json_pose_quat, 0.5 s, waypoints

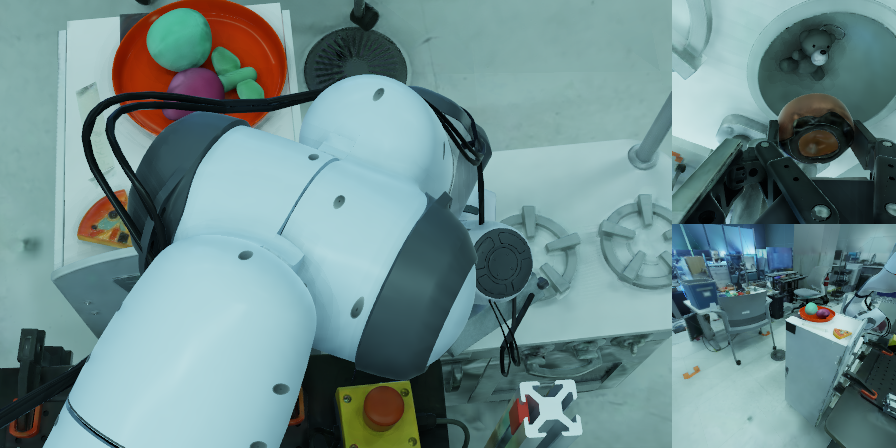R 528 -289 -304, 39 15 -91, -54 84 -9, 59. Camera 64 -173 822, 42 -1 -91, -2 -100 0
{"arm": {"position": [0.528, -0.289, -0.304], "rotation": [0.214, -0.286, 0.934, 0.015], "gripper": 0.059}}

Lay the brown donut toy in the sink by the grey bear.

{"arm": {"position": [0.537, -0.282, -0.365], "rotation": [0.205, -0.292, 0.934, 0.017], "gripper": 0.019}}
